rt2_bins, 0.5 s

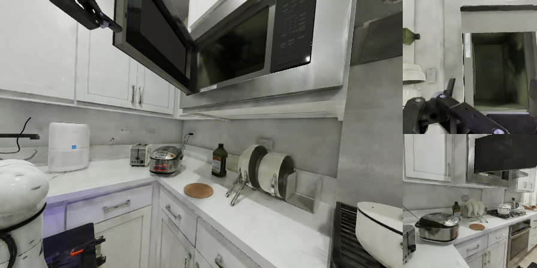R 193 -274 635, 91 42 3, -1 -4 100, 87. Camera 136 -618 381, 69 72 -3, 72 -69 7

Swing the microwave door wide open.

0 124 124 128 128 128 127 1
